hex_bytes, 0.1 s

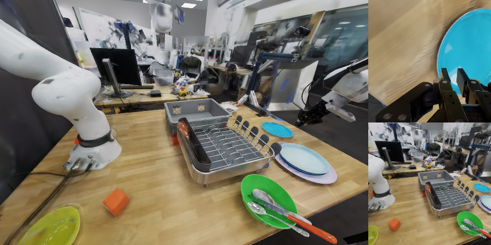R 733 395 606, -36 92 15, -88 -39 29, 18. Camera 469, 1 55 84, 100 -2 0

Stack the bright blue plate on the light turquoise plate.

7FA8027FC800800800CEF
